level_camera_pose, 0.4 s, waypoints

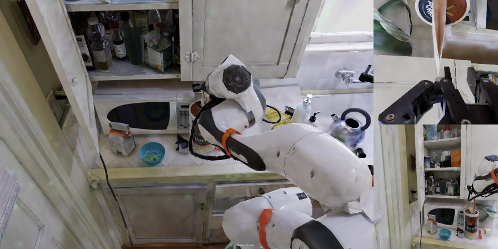R 75 643 782, -13 67 73, -99 0 -17, 28. Camera 1077, 0 73 68, 100 0 0
R519661446487567573401500483028

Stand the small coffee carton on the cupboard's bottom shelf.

R523663454490561579401500487028
